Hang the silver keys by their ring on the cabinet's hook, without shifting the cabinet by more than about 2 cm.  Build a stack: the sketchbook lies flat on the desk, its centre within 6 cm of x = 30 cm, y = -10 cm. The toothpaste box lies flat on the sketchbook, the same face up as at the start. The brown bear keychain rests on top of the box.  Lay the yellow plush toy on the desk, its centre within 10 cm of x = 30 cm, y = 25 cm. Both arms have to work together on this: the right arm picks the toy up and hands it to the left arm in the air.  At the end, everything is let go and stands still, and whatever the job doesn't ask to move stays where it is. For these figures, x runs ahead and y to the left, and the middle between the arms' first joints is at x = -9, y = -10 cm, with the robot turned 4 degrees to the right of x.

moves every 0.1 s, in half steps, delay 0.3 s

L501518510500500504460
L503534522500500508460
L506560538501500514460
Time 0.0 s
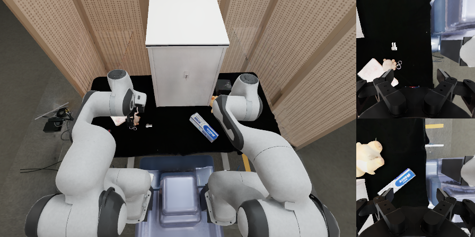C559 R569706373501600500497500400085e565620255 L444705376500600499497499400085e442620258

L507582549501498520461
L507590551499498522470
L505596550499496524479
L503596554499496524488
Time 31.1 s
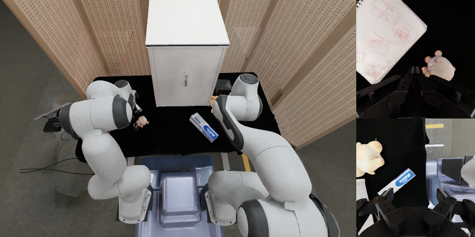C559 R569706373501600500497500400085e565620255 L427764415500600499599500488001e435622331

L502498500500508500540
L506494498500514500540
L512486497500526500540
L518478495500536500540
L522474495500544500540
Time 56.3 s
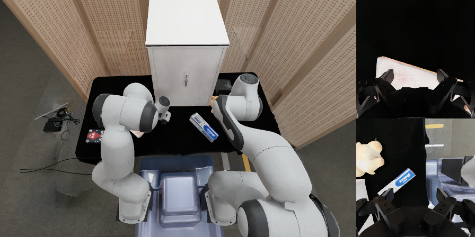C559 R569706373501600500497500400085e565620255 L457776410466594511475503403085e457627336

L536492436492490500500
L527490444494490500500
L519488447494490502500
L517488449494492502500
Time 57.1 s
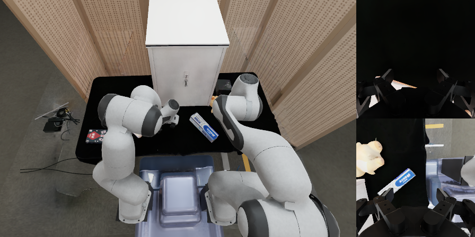C559 R569706373501600500497500400085e565620255 L469777403466594508483502401085e461626334

L513488455494492500500
L511488457494492502500
L505488458494494502500
L502488460494496502500
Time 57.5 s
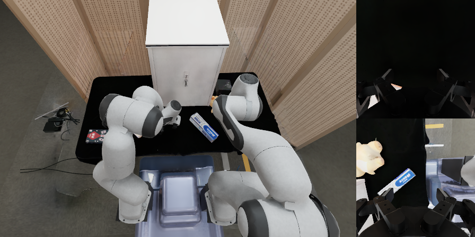C559 R569706373501600500497500400085e565620255 L472778401466594507485502401085e462626334

L500488462494496502500
L500488464494496502500
L498488464494496502500
L498486468
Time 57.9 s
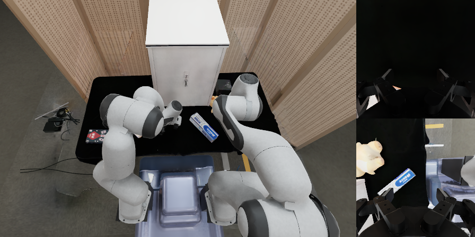C559 R569706373501600500497500400085e565620255 L473778400466594507486502401085e463626334

L495488476
L495490488
L496494496
hold
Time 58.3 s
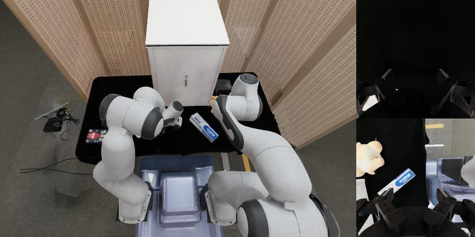C559 R569706373501600500497500400085e565620255 L474777397465594504488500401085e462626332

L498502504
L498504504
L498504504
L498504504
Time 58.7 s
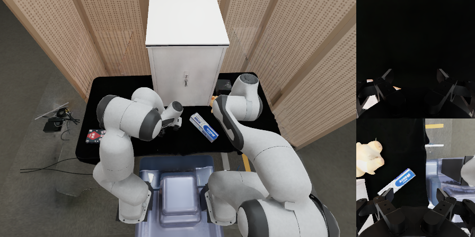C559 R569706373501600500497500400085e565620255 L473776395465594504488500401085e461624330

L500504504
L500504504
L502504502
L502504502
L502504502
L502504502
L502504504
L502504504
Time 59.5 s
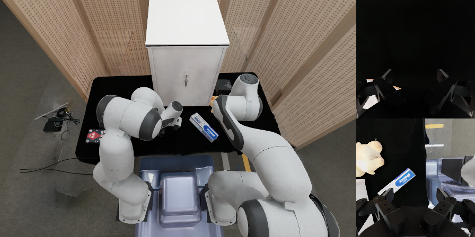C559 R569706373501600500497500400085e565620255 L473776395465594504488500401085e461624331

L502502504
L502502506
L502500506
L502500504
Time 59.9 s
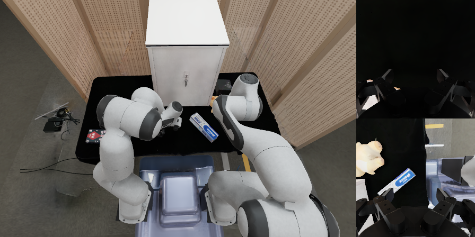C559 R569706373501600500497500400085e565620255 L473776395465594503488499401085e461624331

hold
hold
hold
hold
L500478500
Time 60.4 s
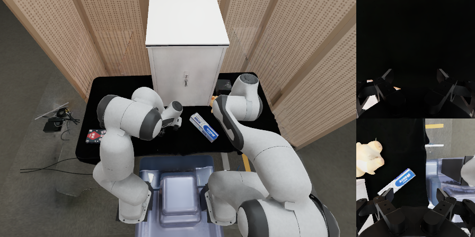C559 R569706373501600500497500400085e565620255 L473776396465594504488499401085e461624331

L500456500
L479428515500506498500
L454404527500512500500
L430410538500516500500
L415428541500518502500
L408448539500520502500
L431470520500514504500
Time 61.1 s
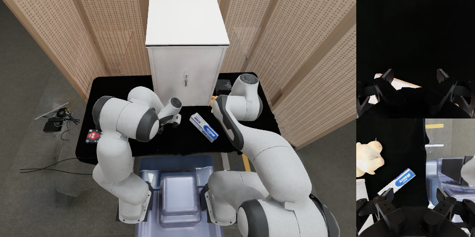C559 R569706373501600500497500400085e565620255 L472771399466594505485500401085e459623329

L435476522500516502500
L438478530502520502500
L429474544504524500500
L442476535504518500500
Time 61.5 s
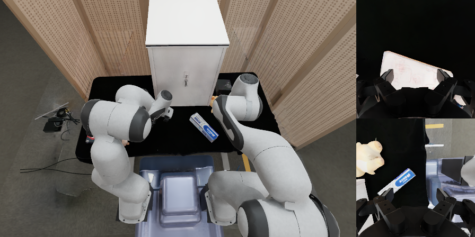C559 R569706373501600500497500400085e565620255 L460763406467594507477499403085e453620325

L438476538504518500500
L435474542504520502500
L429472548504522502500
L444478537504518502500
